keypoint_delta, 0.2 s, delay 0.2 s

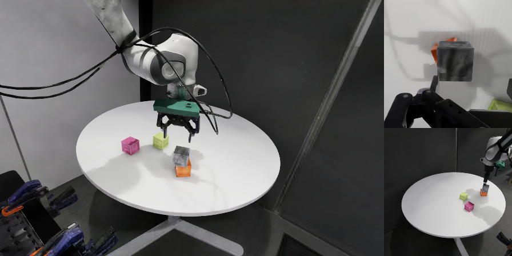R -11 376 611, 2 100 1, -98 2 18, 84. Camera 522, 5 47 88, 99 -11 0

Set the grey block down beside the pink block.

R527514486500502507489497490
